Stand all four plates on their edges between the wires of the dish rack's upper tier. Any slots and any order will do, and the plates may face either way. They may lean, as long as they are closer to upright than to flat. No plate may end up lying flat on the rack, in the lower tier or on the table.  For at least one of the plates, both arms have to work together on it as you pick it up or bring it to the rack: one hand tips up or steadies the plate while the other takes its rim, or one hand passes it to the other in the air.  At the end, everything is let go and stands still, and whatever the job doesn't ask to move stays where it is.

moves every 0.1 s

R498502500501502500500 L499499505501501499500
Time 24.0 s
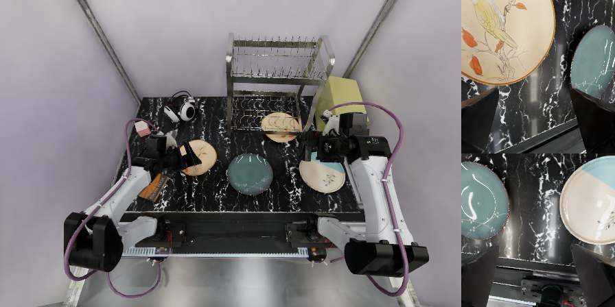C559 R574658338483583553598518503088 L456685348543572555585447502088

R496504499503503500500 L498498510502503499500
R490508498507508501487 L494495524506506497485
R485509499512512501487 L492490537511511495485
R487503502512511501490 L496484537513511495489
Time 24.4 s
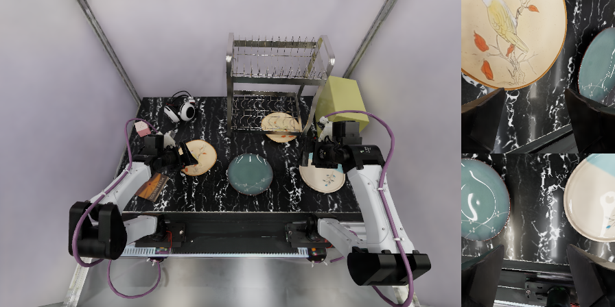C559 R570663335485582555598518500075 L452690351544573552584446504074

R489502506514514502487 L497475545518514494484
R491503510515517502488 L499471548521516493485
R490508509515517502491 L497472550521517493489
R488508507517518503487 L494475553521517492485
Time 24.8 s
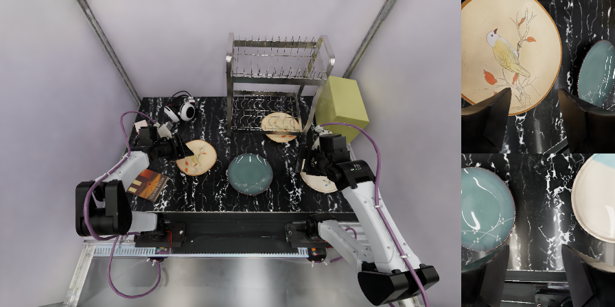C559 R566668333490577564598519492061 L449688362552565555581442492057

R491505510519521504487 L495475552522519492486
R493504511518520505491 L496475547522518492489
R494505511519521506487 L495476547523519492486
R495506512521523506488 L494476547524520492486
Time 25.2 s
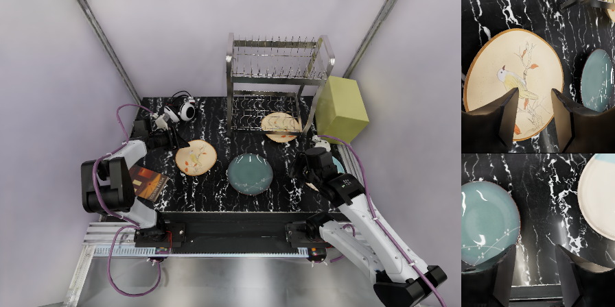C559 R561673332497568573596522483043 L446687375563555555575439475036

R496503511519520505491 L497477540522517493490
R496504510520522506490 L495480539523518492500
R498504512523525508491 L496482537523519491500
R497511509525526509493 L495485539525521490500
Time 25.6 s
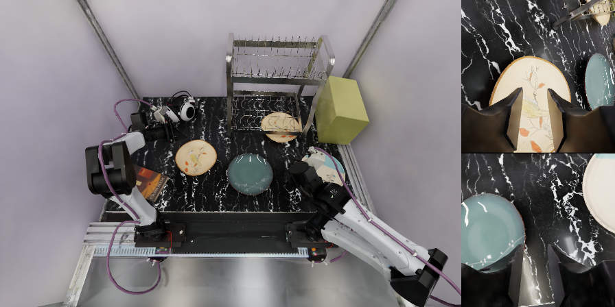C559 R558678332504559581593526476030 L444686384571545554568438461031

R496514507527526510500 L495489536525522490500
R500510510529527511500 L500497523523520491500
R501509511531527512500 L504501515521519492500
R498511513529524511500 L507509506518514494500
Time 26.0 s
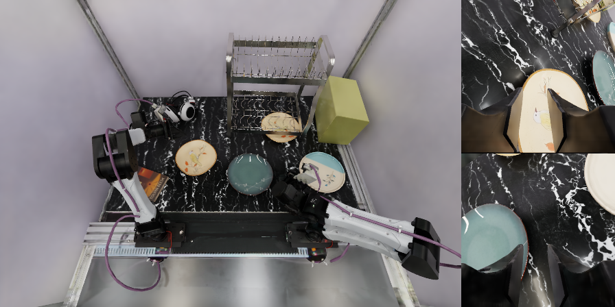C559 R555689331517542589587536466030 L442691393582531548556440442031

R495509514526520512500 L508512503514511496500
R494501514523516512500 L506508502512508497500
R492496514519511511500 L507507499509506497500
R489493512515507510500 L507506497507505497500
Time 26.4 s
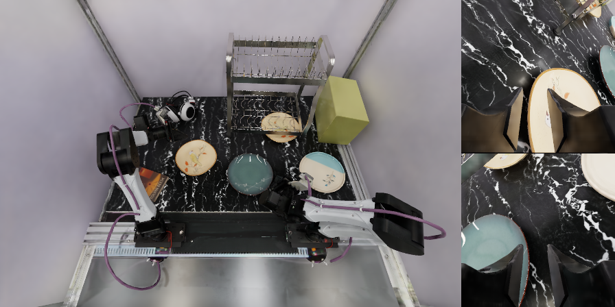C559 R553695334527531591580545461030 L442696394584526547553445436031

R490496510511505506500 L506505496505505497500
R492499508509503503500 L505503496504504497500
R494498507508503502500 L505502496503504497500
R496495506507502501500 L506501495502504497500
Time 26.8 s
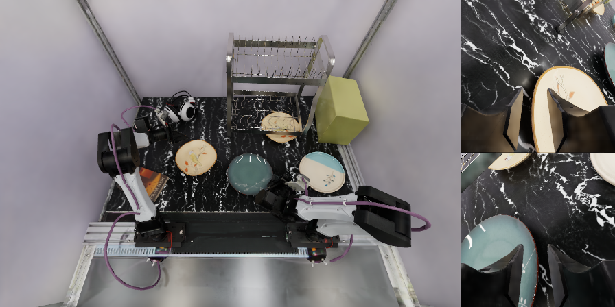C559 R550698336527529592578550461030 L443698394584526547553447434031

R498496504506502500500 L505499496502504497500
R498497504506502499500 L505498496501504497500
R499500504505502498500 L505498496501504497500
R499500503505502498500 L505499496501504497500
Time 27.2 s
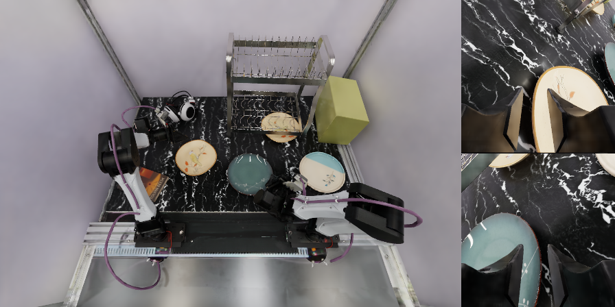C559 R548699337527529592577551461030 L443698394585525547553447433031

R500497503505502498500 L505499496501504497500
R502495502505502498500 L504499497500503498500
R502493502505502498500 L503498498
R503492502505502498500 L502498499
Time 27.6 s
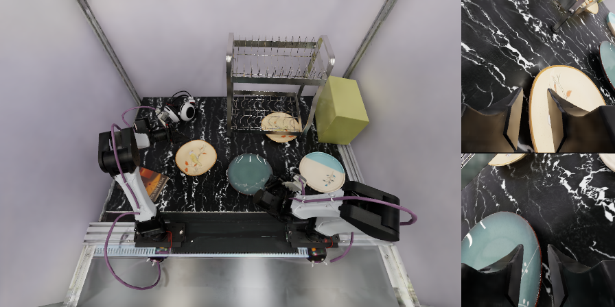C559 R548700337527529592577551461030 L444698393586523545550446432031

R503493502505502498500
R503493502505502498500
R503494501505502498500
R502495501503501498500
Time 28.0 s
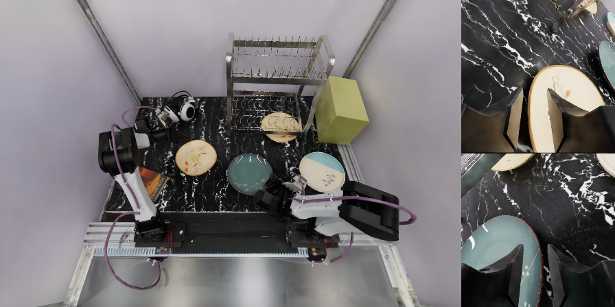C559 R548699337528526592577551462030 L444698393587523545549446432031

R501497500
hold
hold
L499499502
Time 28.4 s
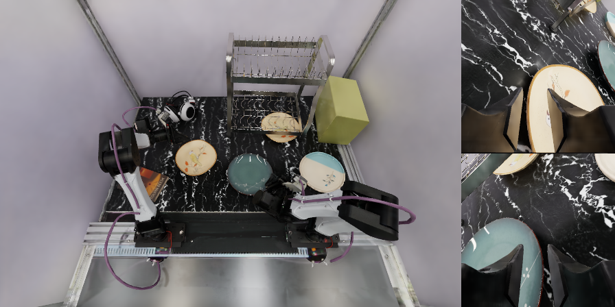C559 R548698338529524593577552463030 L444698392587523544549445432031

L499498502
R498503500 L499498502
R496505499 L499498502
R493512500 L499498502
R489518502 L499498502
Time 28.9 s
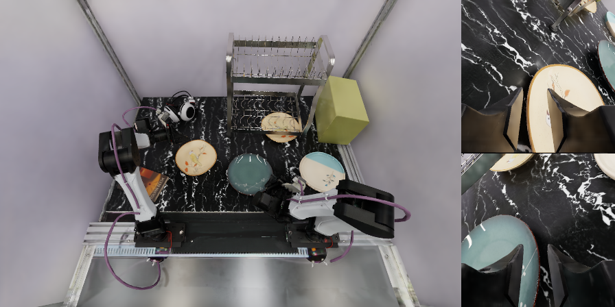C559 R549701337529525592579549462030 L444698392587523544549445432031

R487519504 L499498502
R484515506502500504500 L499498502
R483509507503500507500 L500502500
R483508507502500507500 L500506498
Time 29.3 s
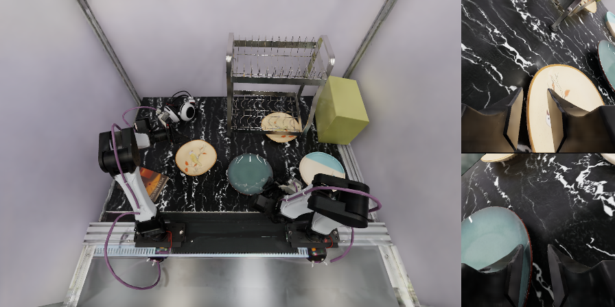C559 R547706338530524592579548462030 L444698392587523544549445432031

R486507506501500506500 L502513495
R488506505500500505500 L504521491
R490504503500499504470 L505526489
R492503502499499503470 L506530487
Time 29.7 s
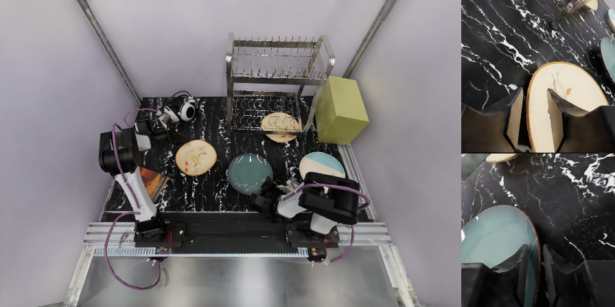C559 R544706339530521593576554463017 L445700391587522544549447431031

R495504501498499501480 L505528490
R500509498495498497487 L505525491
R500509498495498497487 L504521493
R500509498495498497487 L503518493
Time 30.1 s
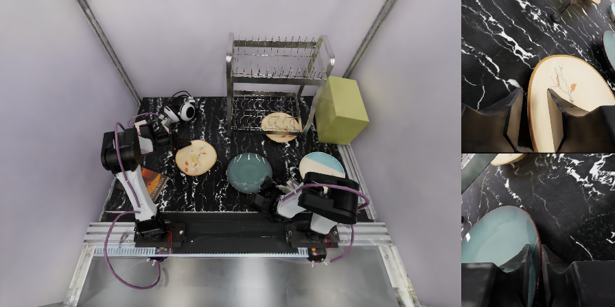C559 R543706340529521593575556464014 L446704390587522544548448430031

R498504499495498497490 L502516494498498499470
R495499500495498496490 L501514494497498499470
R489486503495498496490 L501513494496498499481
R484473505495498496490 L501513494497499500493
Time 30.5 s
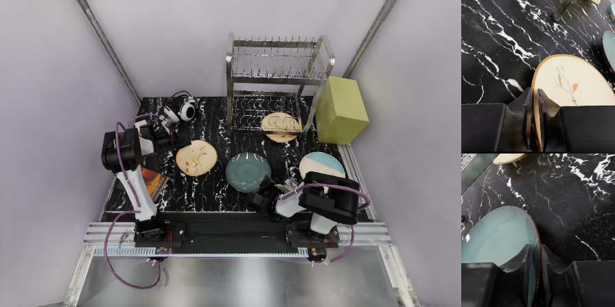C559 R541704340529521593575555464013 L446705389587521544548448430008

R487475504496499497490 L501513494497499500493
R487470505497499497488 L501513494497499500493
R489470505496500496491 L500513495497499500493
R491469505497500496492 L500512495497499500493
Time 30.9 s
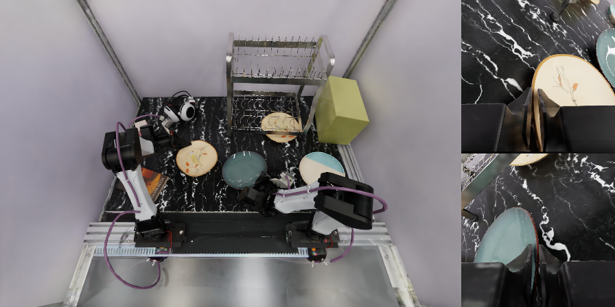C559 R536697342529523593576553463008 L447705389587521544548447430008

R488461506497500496492 L501507494
R490457505497500495494 L502503493497498501493
R491456506498500495494 L503500492497498501493
R491447507498501493494 L507486486496498502493
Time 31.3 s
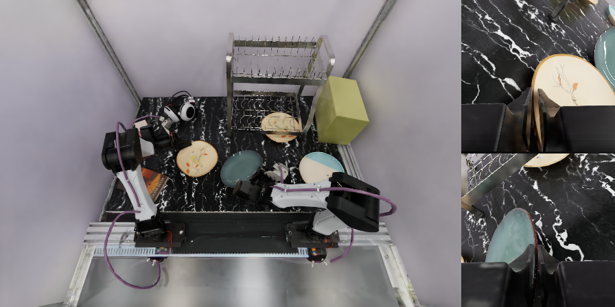C559 R531689343529527592581545462006 L447705388588519544547448429008

R492439508498501491494 L511472481496499502493
R496428509500501491494 L515456477498499503493
R501422510502501492495 L517440479502500503493
R510415511507502496495 L515426484510501506494
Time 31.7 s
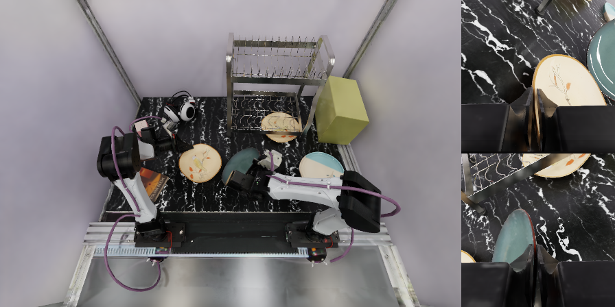C559 R528677344530531590588528461005 L451701381586525544550445433006

R511428510510502502495 L509437492511501504495
R514420512513502506495 L508437492513501506500
R516414513514502507495 L508437489514501507500
R512424513514503508495 L508447488510501505500
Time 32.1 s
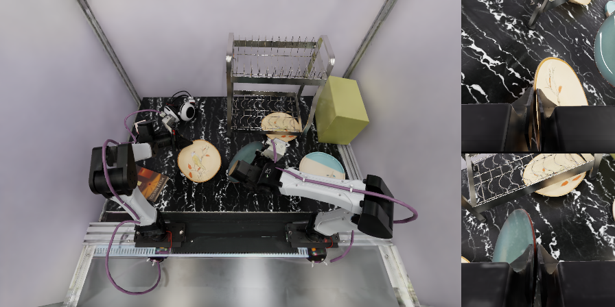C559 R532661346530530591591519464005 L453686378583528548556459428005

R512414514516504511495 L511435487516502507496
R513418512516504512495 L509443488516502507496
R511430511515504512495 L507455490512502504496
R514428510515505513495 L507458489513502504496
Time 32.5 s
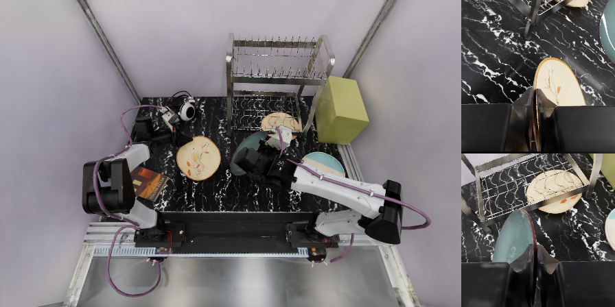C559 R534649348529527592592516466005 L455676376581529551558474423005

R514426509516505514495 L507460489514502505496
R511433509515505515495 L507464491512502504496
R514428508516505515495 L509458490515503504496
R516425508516505516495 L508457491518503505496
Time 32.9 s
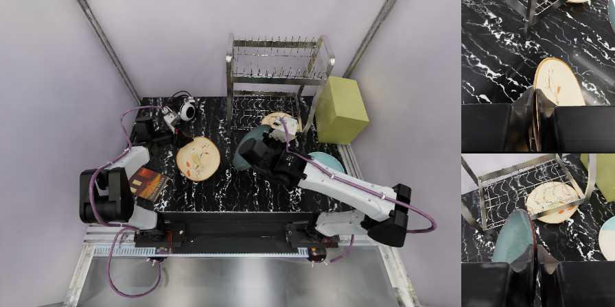C559 R536640350529525592593514467005 L457674373579532552559483421005

R518418509517505516495 L509457490519502506496
R515427507517505518495 L508460492517502504496
R512439504516505518495 L506463496514502502496
R513439504516504517495 L504465497513502502496
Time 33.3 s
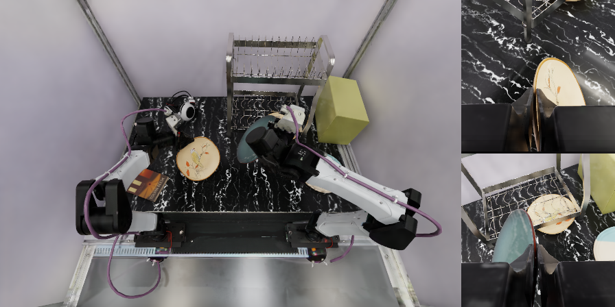C559 R539631352530522593593514467005 L458671371578532554559494419005

R516431506516504517495 L505465495514501503496
R520419508517505517495 L508461492517502504496
R518425506518505519495 L508460493516502502496
R513437503517505520495 L505461497514502500496
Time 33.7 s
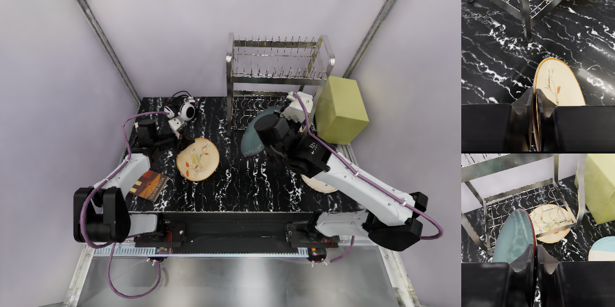C559 R542620354530520593594513467005 L459670369576533556558502419005

R514440503516504518495 L503464500513501499496
R518433505516504516495 L503466499513501500496
R522422507518504517495 L504465498513502500496
R519429505518504517495 L505462498514502499496
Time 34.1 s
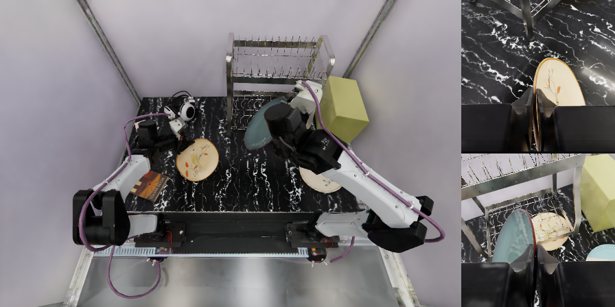C559 R545612355531517594594513467005 L459670368575534557559505419005

R515435505517503517495 L505462499513502498496
R512441504516502516495 L504463500512502498496
R512441505516502516495 L504464501511502497496
R513443504517503517495 L504464501511502497496
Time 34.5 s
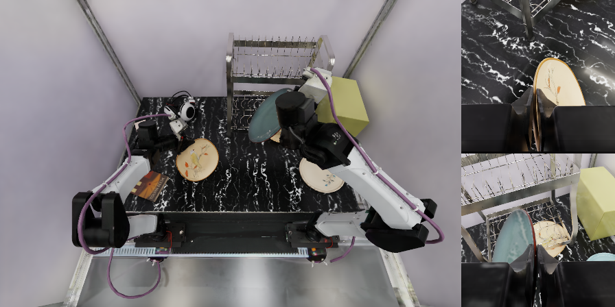C559 R547605357530515594594512468005 L460670368575534557558507419005

R512447503517503517495 L504464501511502497496
R509451502516503518495 L504465502510502497496
R508452501516502518495 L504471502509502497496
R508452501517502519495 L504479504506502497496
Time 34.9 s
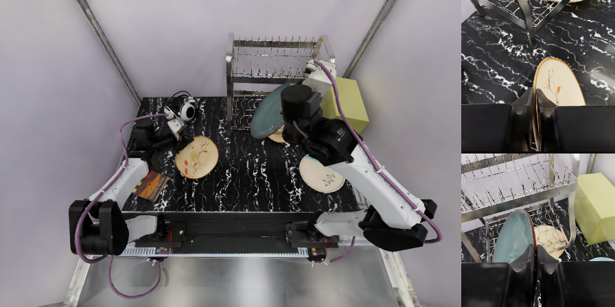C559 R549601358531514594594511468005 L460664367575530559558512420005

R509453500517502518495 L503484504504502498496
R510451500517503518495 L503488504503501498496
R510449500517503519495 L502492503
R510450499518503520495 L501498502
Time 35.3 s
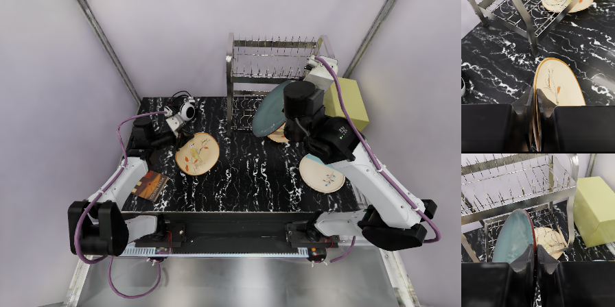C559 R550599359531513594594510468005 L461660368577526559557514419005

R509455498517503520495
R508460497516502519495 L500503500
R508460497516502519495 L499503500
R508460497516502519495 L499503500
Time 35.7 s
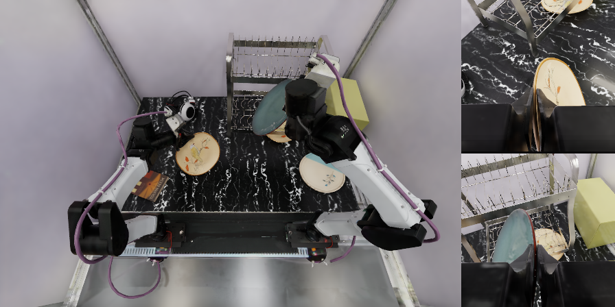C559 R550598360530512594594511468005 L461660368577526559557513419005

R508460497516503519495 L499503500
R507460496516503519495 L499503500
R506463496515502518495 L499503500
R505470497513502515495 L499503500
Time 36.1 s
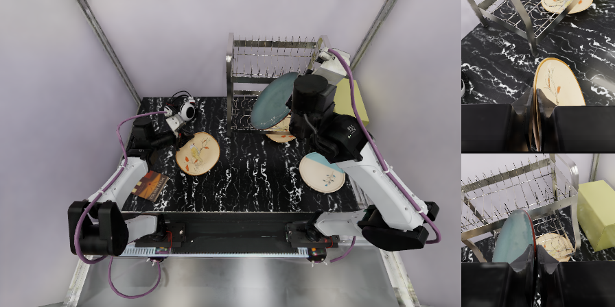C559 R551594359530509595593518468005 L461660368577526559557513419005

R504479498510502511495 L499503500
R501487501507502507495 L499503500
R498494503504501504495 L499503500
R495500504 L499503500
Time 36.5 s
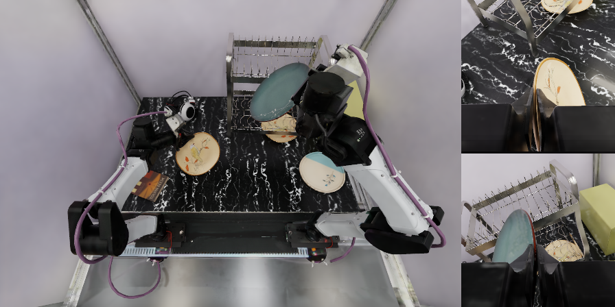C559 R553587358532503595590531468005 L461660368577526559557513419005

R495504504 L499503500
R495506503 L499503500
R496507503498499498495 L499502500
R496507503497499498495 L499502500
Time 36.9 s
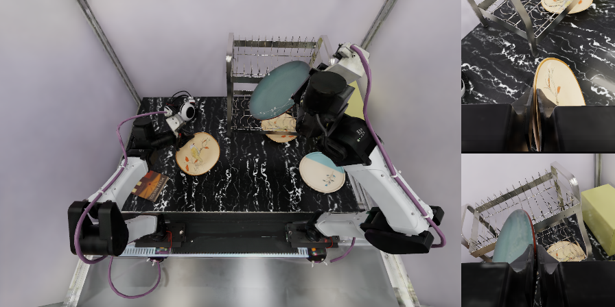C559 R553586358532502595589532469005 L461660368577526559557513419005

R496507503497499498495 L499502500
R496507503497499498495 L499502500
R497506502498499498495 L499502500
R499504500 L499502500
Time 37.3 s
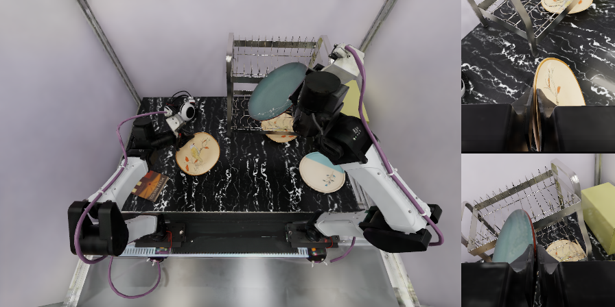C559 R552588359532504595590531468005 L461660368577526559557513419005

L500502500
L500502500
L500502500
L499502500
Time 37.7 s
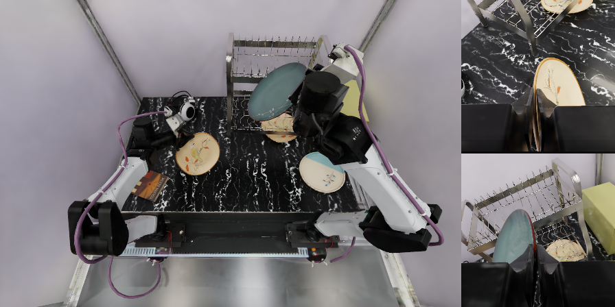C559 R551588359532504595590531469005 L461660368577526559557513419005

hold
hold
R501499499
R502498498
